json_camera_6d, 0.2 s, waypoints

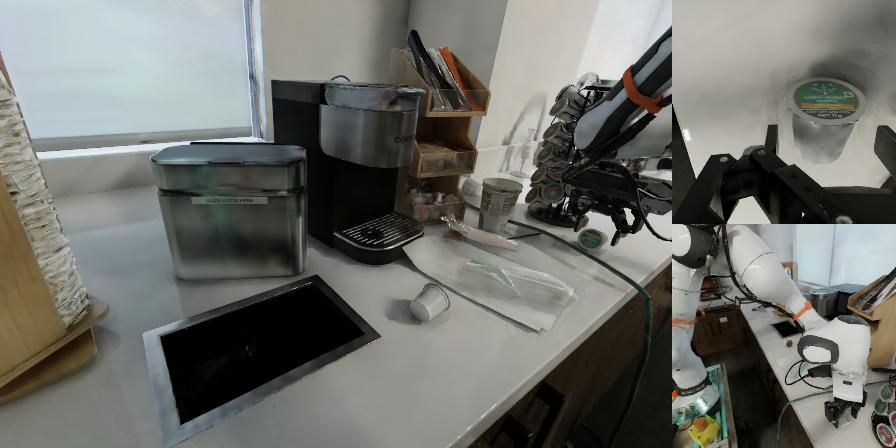R 602 28 753, 11 86 49, -50 -38 78, 73. Camera 351, 4 -90 -43
{"arm": {"position": [0.602, 0.028, 0.753], "rotation": [-0.857, 0.332, -0.395, -0.505, -0.379, 0.776], "gripper": 0.073}}

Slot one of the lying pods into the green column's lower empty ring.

{"arm": {"position": [0.591, 0.032, 0.742], "rotation": [-0.809, 0.521, -0.272, -0.509, -0.389, 0.768], "gripper": 0.072}}
